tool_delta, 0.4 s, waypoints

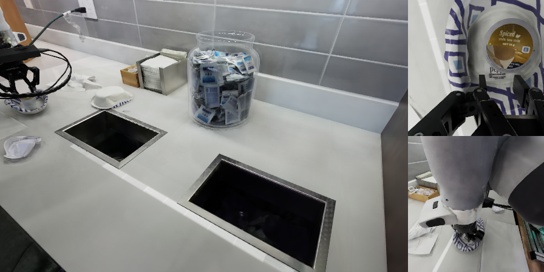R -630 357 702, 0 100 -1, -69 -1 -73, 37. Camera 389, 1 60 80, 100 -1 0

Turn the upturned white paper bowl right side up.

R507495447502498508501
